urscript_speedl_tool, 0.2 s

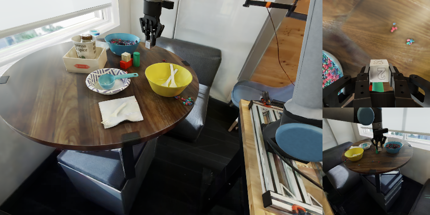R -22 256 734, 0 100 0, 72 0 -69, 27. Camera 357, 7 67 74, 99 -11 0

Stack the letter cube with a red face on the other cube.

speedl(in_tool([-0.240, -0.068, -0.025, 0.00, 0.01, -0.49]), a=5)
rq_move(255)
